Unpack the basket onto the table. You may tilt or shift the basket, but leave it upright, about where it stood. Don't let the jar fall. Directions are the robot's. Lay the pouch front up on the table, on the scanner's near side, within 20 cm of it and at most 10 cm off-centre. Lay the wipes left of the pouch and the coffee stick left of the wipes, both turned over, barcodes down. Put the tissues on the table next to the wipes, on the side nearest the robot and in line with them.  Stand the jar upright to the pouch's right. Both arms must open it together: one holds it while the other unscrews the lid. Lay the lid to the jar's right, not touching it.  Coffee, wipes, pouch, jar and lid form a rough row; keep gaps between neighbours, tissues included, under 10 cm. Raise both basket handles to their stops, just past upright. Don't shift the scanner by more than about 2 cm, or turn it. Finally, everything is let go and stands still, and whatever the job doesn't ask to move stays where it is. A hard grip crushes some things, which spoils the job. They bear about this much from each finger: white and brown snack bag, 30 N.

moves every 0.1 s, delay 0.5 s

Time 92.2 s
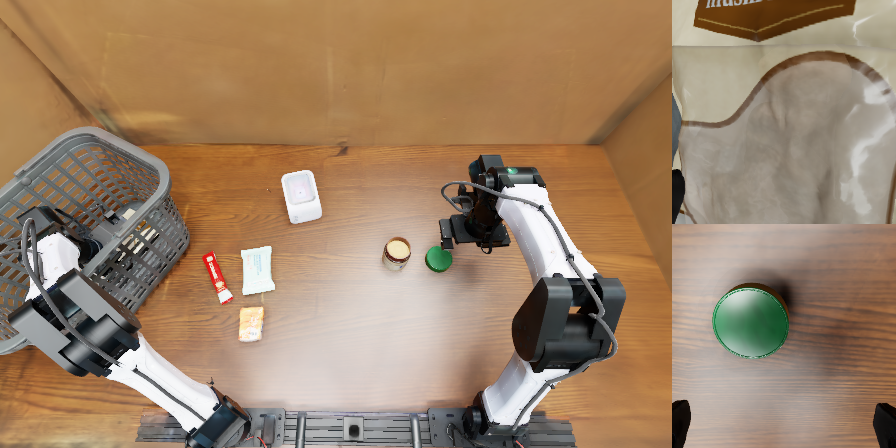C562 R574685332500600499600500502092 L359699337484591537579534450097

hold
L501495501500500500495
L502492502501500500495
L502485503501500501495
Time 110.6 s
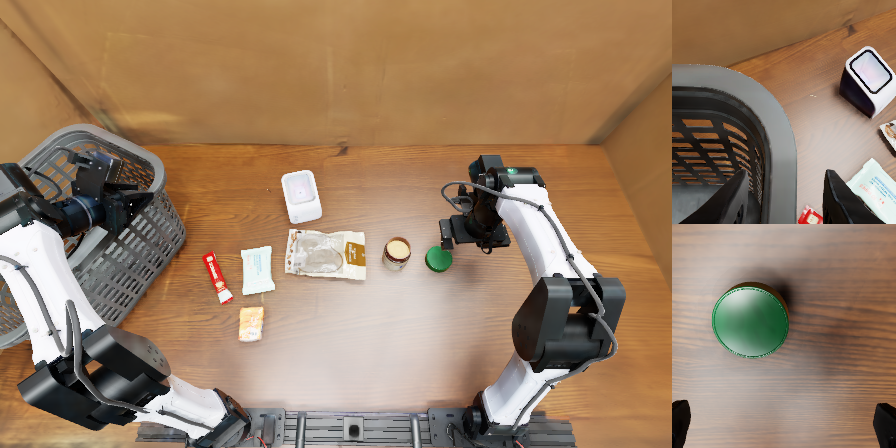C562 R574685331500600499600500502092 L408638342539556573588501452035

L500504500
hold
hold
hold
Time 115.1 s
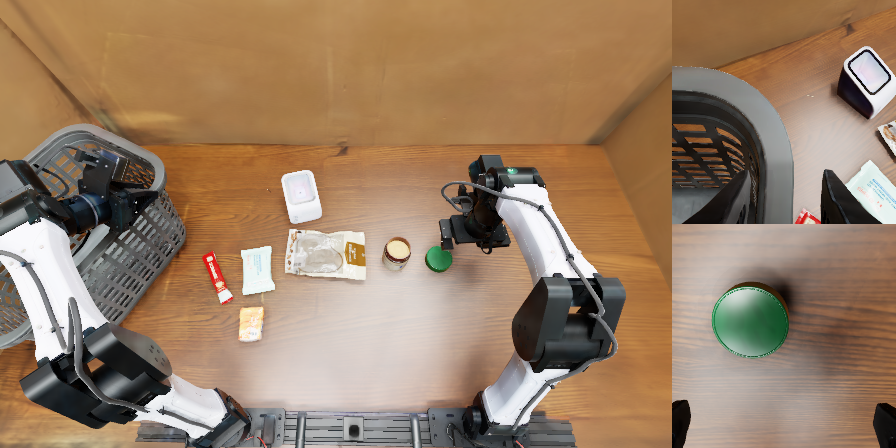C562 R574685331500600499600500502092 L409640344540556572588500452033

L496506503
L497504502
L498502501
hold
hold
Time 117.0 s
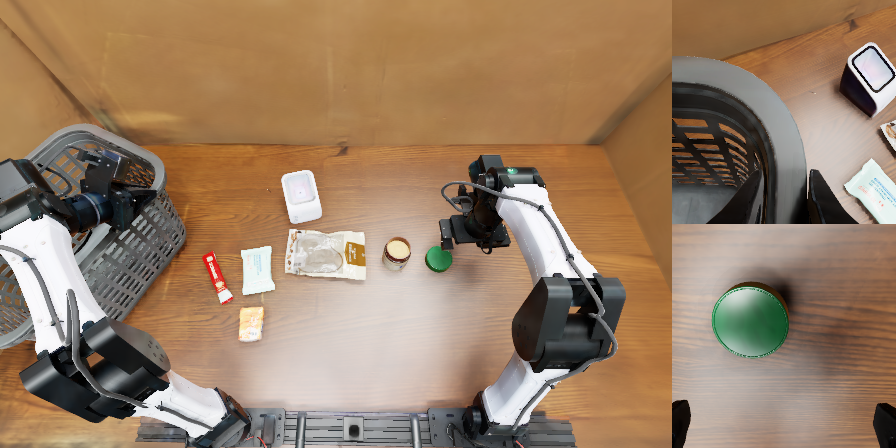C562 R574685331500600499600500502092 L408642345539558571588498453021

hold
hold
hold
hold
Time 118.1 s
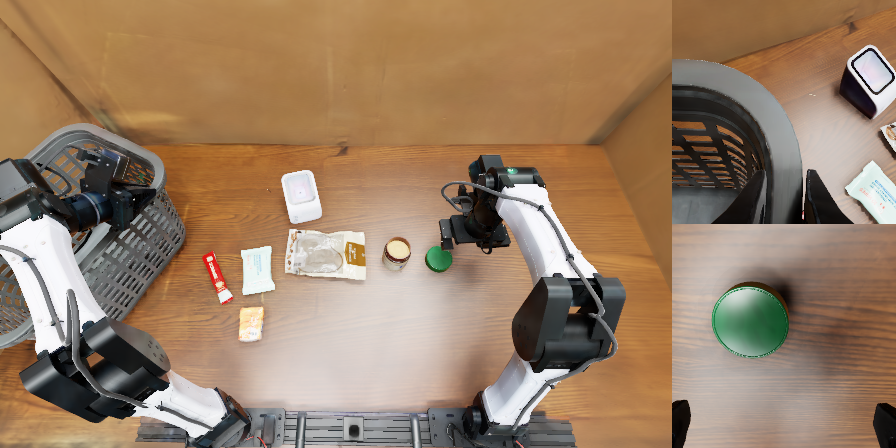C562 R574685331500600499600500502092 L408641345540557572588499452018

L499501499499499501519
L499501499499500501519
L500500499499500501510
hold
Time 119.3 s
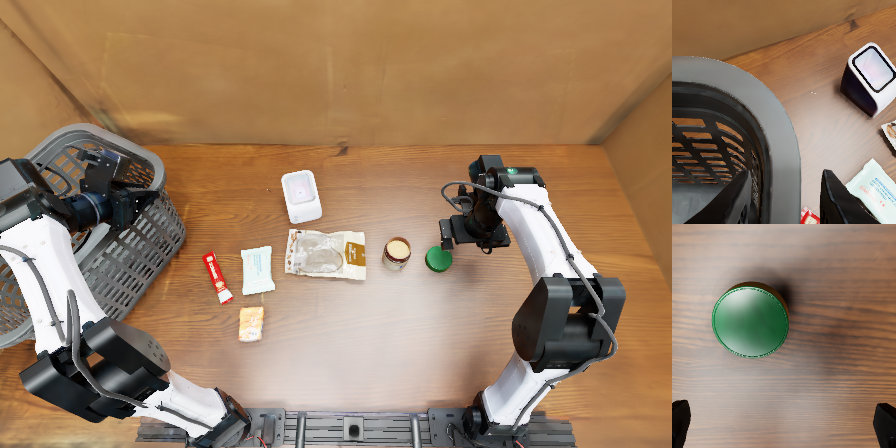C562 R574685331500600499600500502092 L408641345539558572588499453033

L502500503
L501500502
L501500502
L501501502
L501501502
L501501502
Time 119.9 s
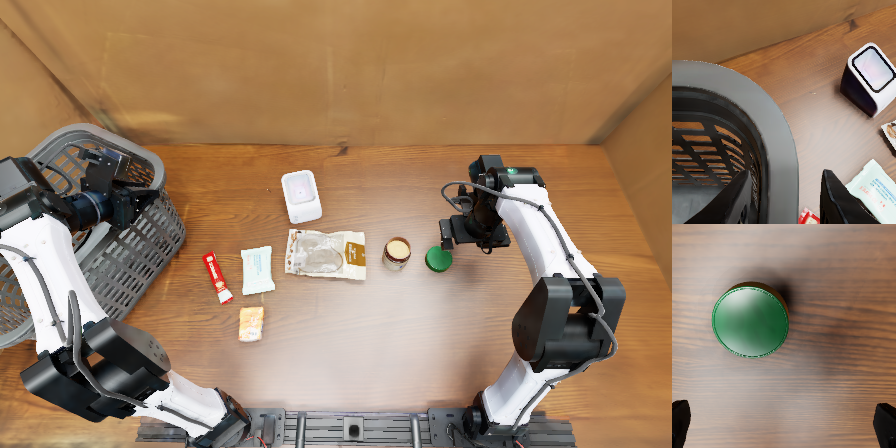C562 R574685331500600499600500502092 L409641345539558571588499452033

hold
hold
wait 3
L500502500500500499495
L500502500500500499495
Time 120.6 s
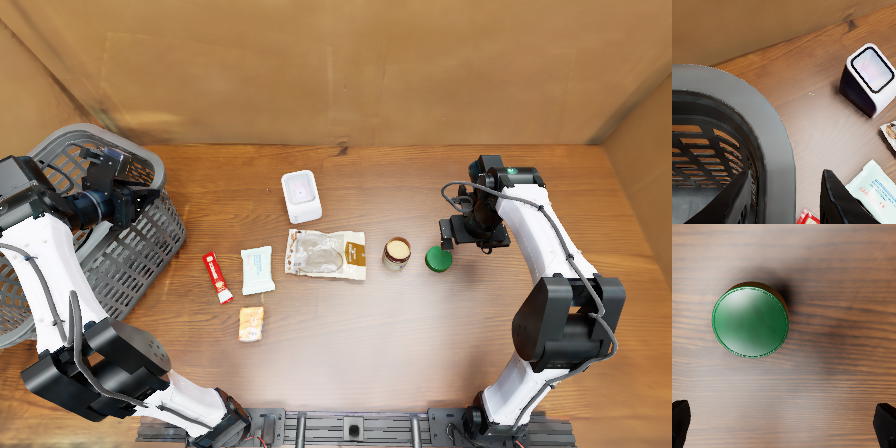C562 R574685331500600499600500502092 L409641346539558571588500452033

L500502499500500499494
L500502499500500499494
L500502499500500499494
L501502499499500499494
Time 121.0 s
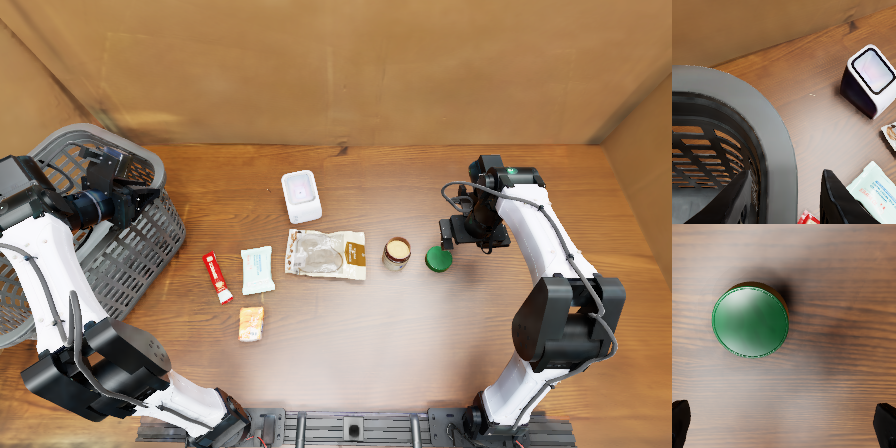C562 R574685331500600499600500502092 L409641346539558572588500452032

L501503499499500499494
L501502499499500499494
L501502499499500499494
L501502499500500499494
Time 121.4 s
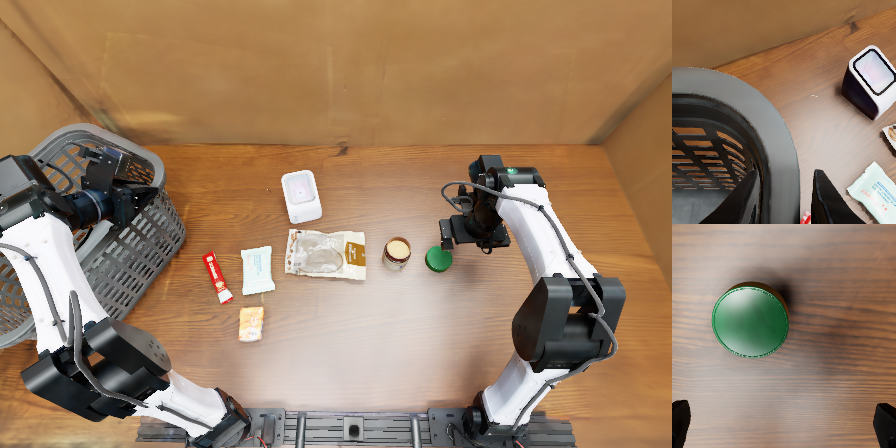C562 R574685331500600499600500502092 L409641346539558572588500452024

L500502499500500499495
L500501499500500499495
L500501499499500499495
L500501499499500500507
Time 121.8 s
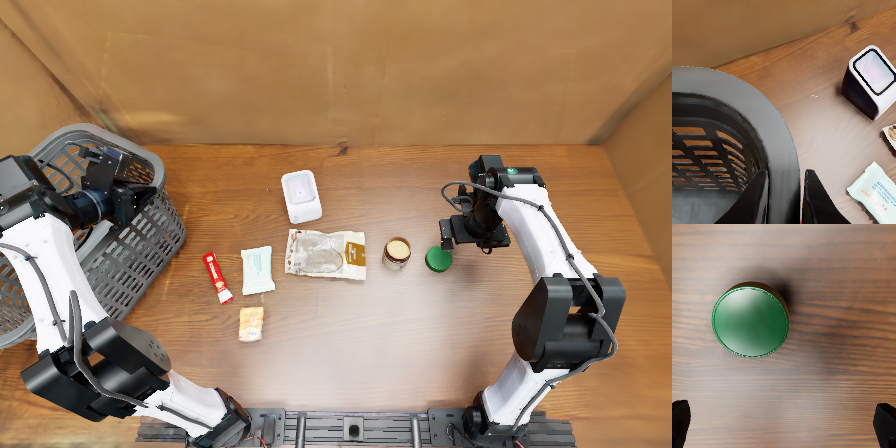C562 R574685331500600499600500502092 L409641346539558572588500452016

hold
hold
hold
hold
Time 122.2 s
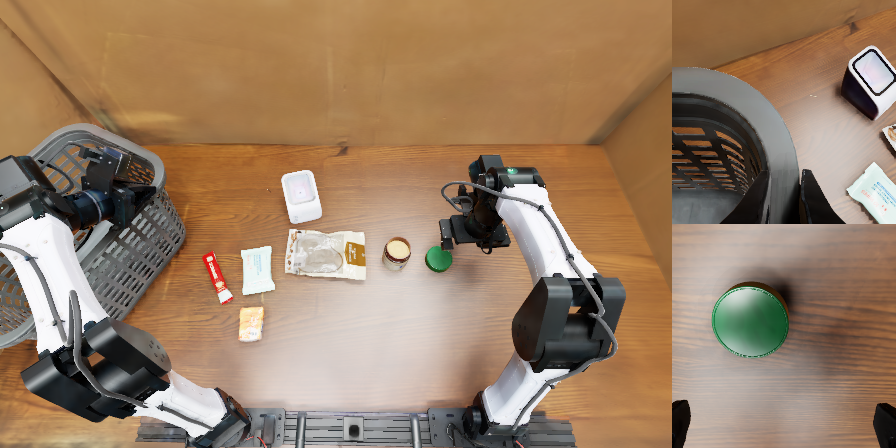C562 R574685331500600499600500502092 L409641346539557572588500452014

L500497500502500499500
L500493499504500498500
L501486498508500495500
L503479497511501493500
L502473495513501492500
L502468493515500492500
L501464491516500492500
L500461488516500492500
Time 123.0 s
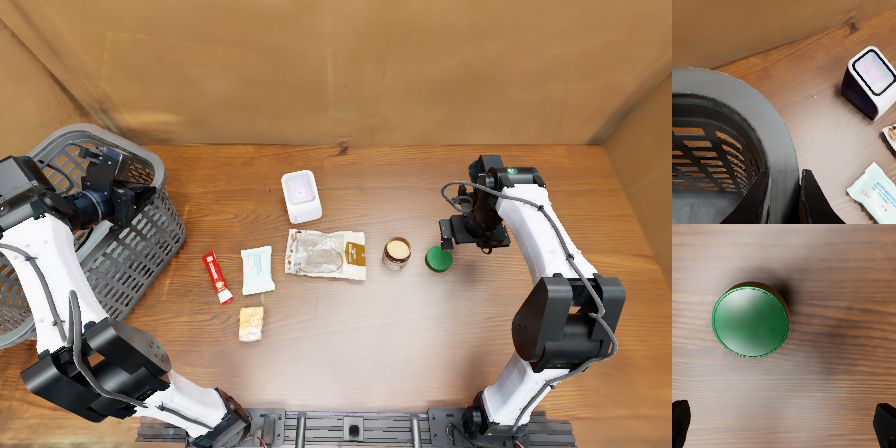C562 R574685331500600499600500502092 L409641346539556572588500452014

L499460486516500493500
L498461485515499494500
L498465485513499496500
L498468486511499497500
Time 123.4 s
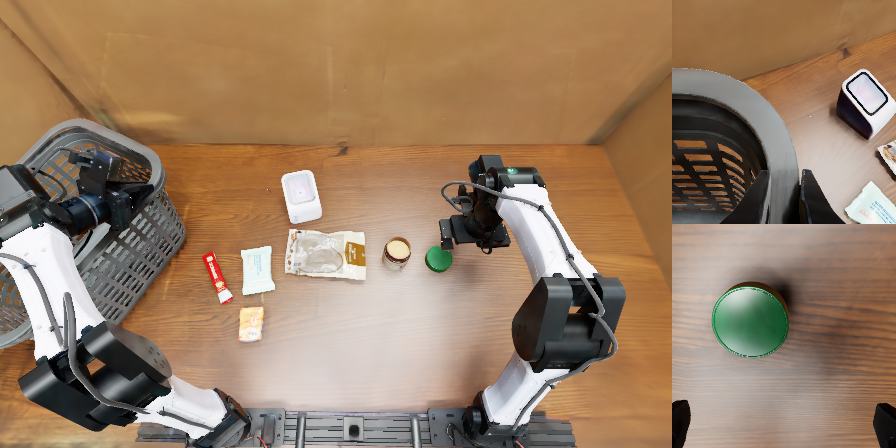C562 R574685331500600499600500502092 L409638346544546577587498451014

L498473489508499499500
L498476491506498500500
L499478493505498501500
L499479493504498502500
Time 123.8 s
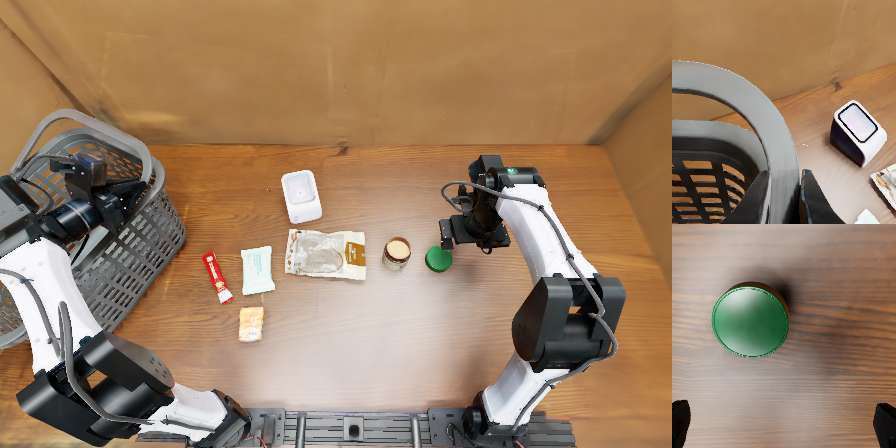C562 R574685331500600499600500502092 L408633344547532582587497451014

L499480493504498502500
L499479494504498502500
L499481494504499503500
L500485497504500503500
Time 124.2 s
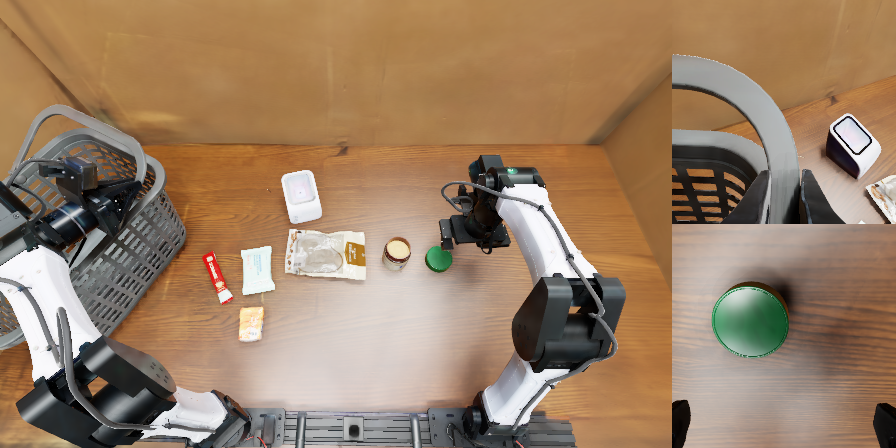C562 R574685331500600499600500502092 L408630342549527583587496451014

L501489499503500503500
L501491500503501503500
L502493501502501502500
L502495502502501502500
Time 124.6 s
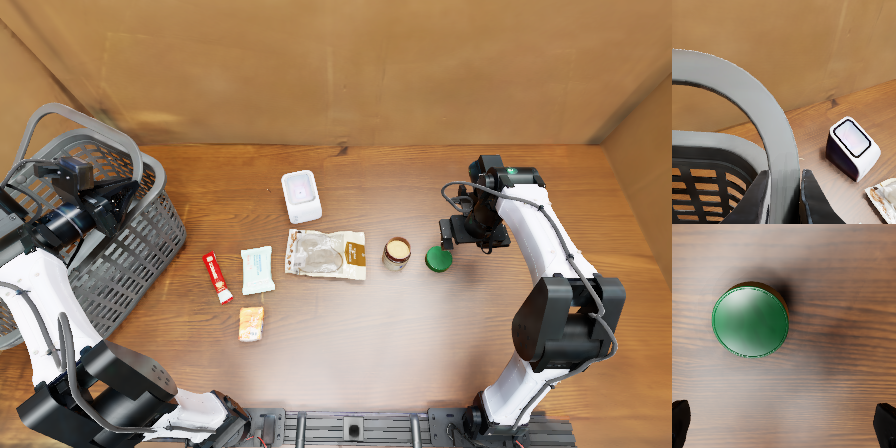C562 R574685331500600499600500502092 L407629341548526584588495452014

L502497502
L502498502
L501499501
hold
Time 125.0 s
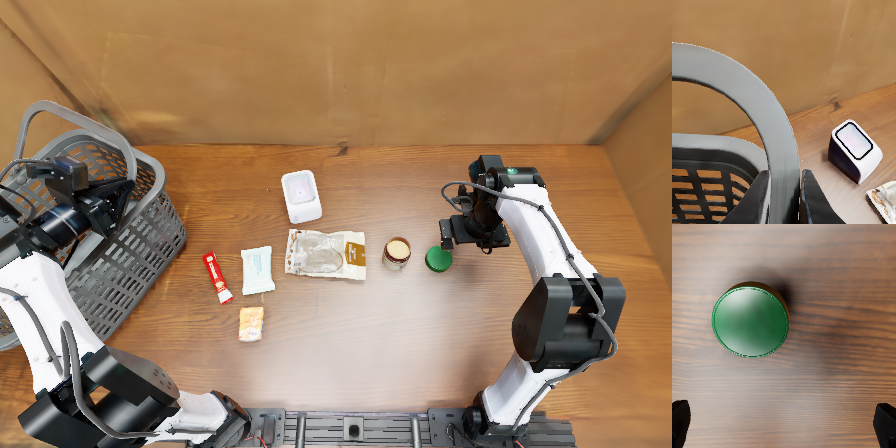C562 R574685331500600499600500502092 L407626340546525585588497453014

hold
hold
hold
L501501501500501500537
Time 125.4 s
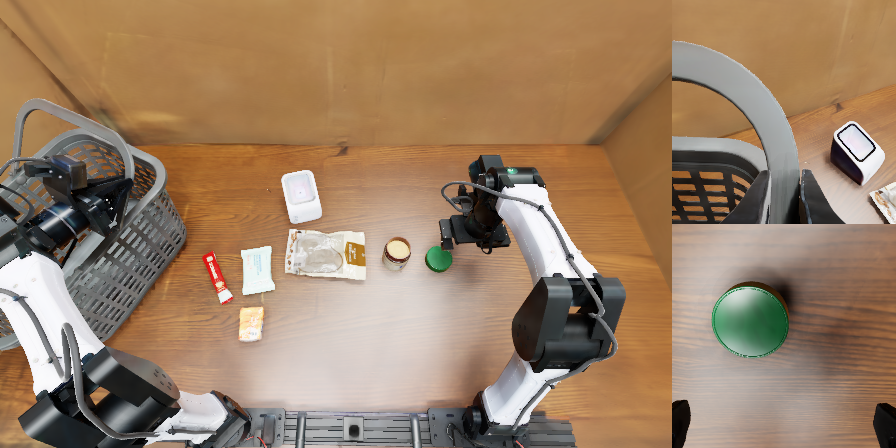C562 R574685331500600499600500502092 L407625340546525585588499453014

L501501501500501500537
L500508504499496504519
L499517508497491507500
L500526509492483511500
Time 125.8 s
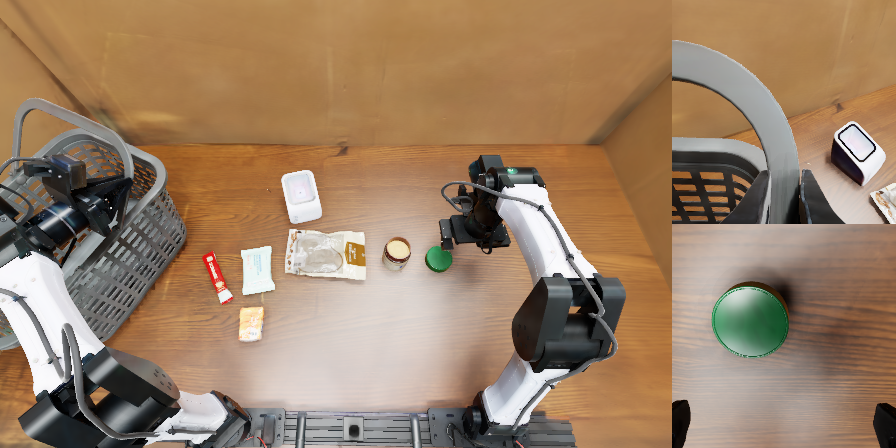C562 R574685331500600499600500502092 L407625340546525585588499453014

L497533510487476513500
L491534509484470516500
L484533507484466518500
L478532505483463519500
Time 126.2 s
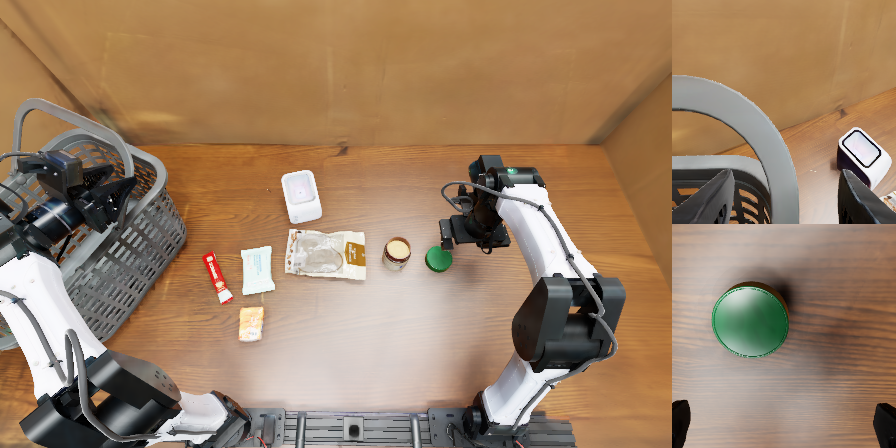C562 R574685331500600499600500502092 L407621341545522587588507453049

L475532502483462520500
L473533500483462519500
L472533497483463518500
L472532495485468514500
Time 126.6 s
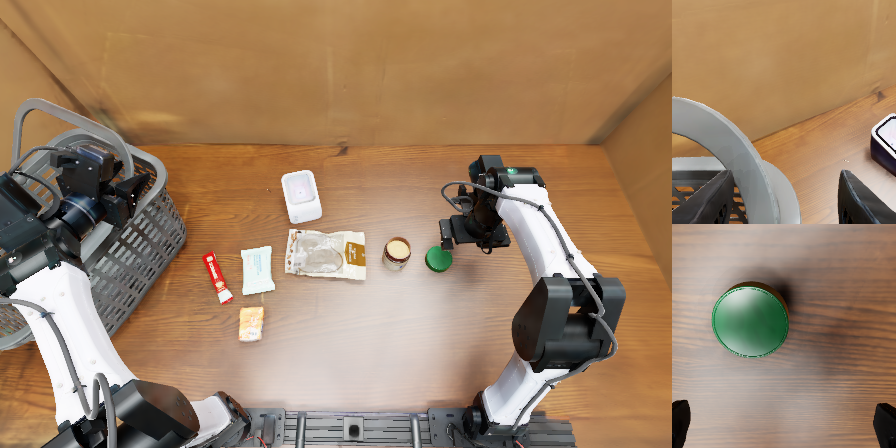C562 R574685331500600499600500502092 L412621343530529591591521463049

L474530493487472511500
L478529492489479507500
L483528492490485503500
L486527493492489501500
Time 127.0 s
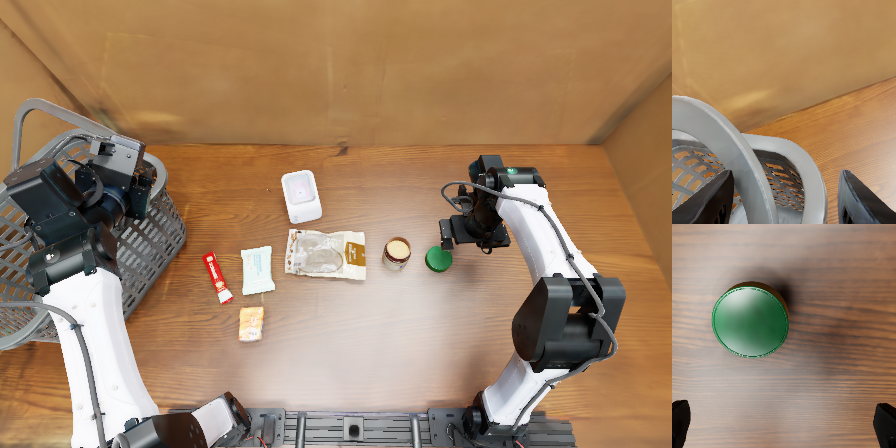C562 R574685331500600499600500502092 L412622345493539592590542489049

L490526495492492499500
L492526495493493499500
L493526496493494498500
L495523497494495498500
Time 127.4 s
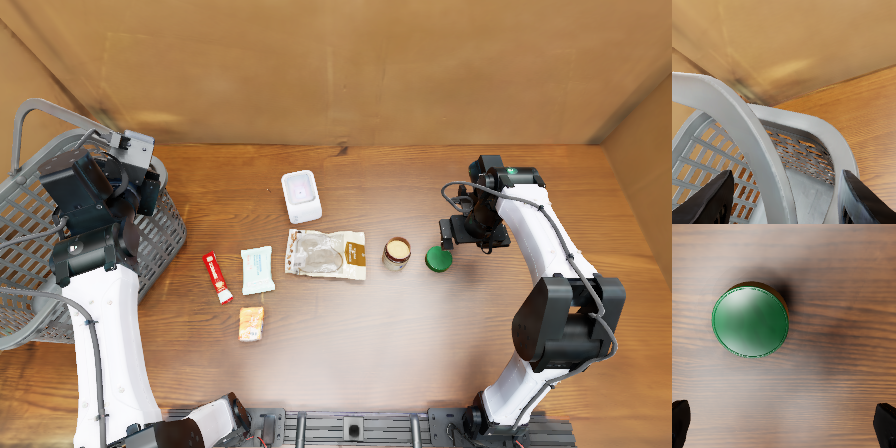C562 R574685331500600499600500502092 L408623345471542586585553503049

L496514499496496499500
L498509500497498499500
L498507501
L499506502
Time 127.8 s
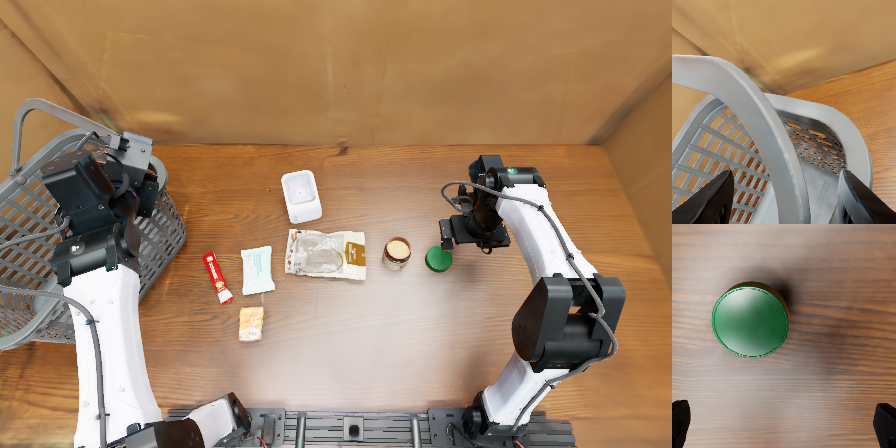C562 R574685331500600499600500502092 L407625344466544583584554505049

L500505503
L500504502
L500502501
hold
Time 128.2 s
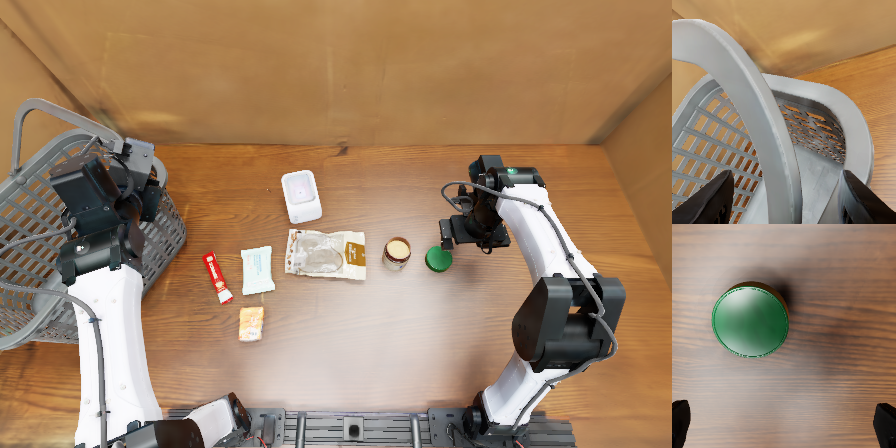C562 R574685331500600499600500502092 L406628343463547581584554507049

hold
L499497499502500499495
L497494497503500498495
L497495497502500498491
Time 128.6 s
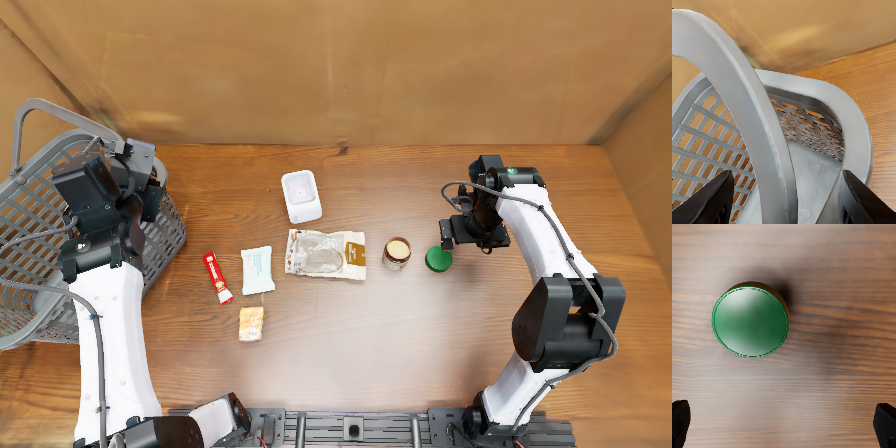C562 R574685331500600499600500502092 L405630344464548580584553507049

L499495498502501499491
L499494498502501499491
L499494498502501500491
L498491495507500497491
L496487493512500495491
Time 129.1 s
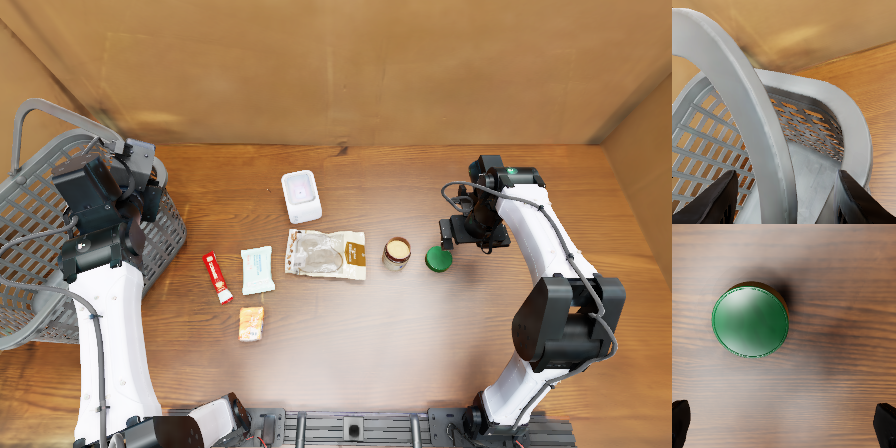C562 R574685331500600499600500502092 L405630344464548580585553507044

L496481488520500491491
L497474484526501488491
L496472480530501486491
L495472478530501485491
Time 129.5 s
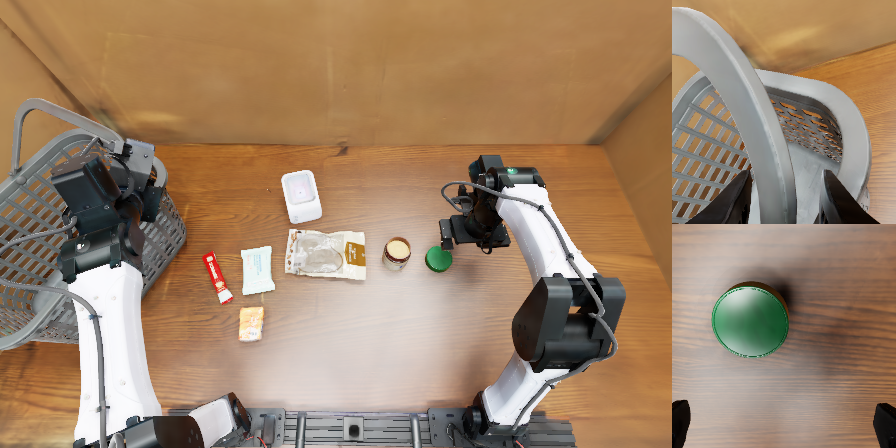C562 R574685331500600499600500502092 L405630344464548580585552507030

L495477477530501484493
L494480477529501483494
L494482476529501483495
L493484475529501483495
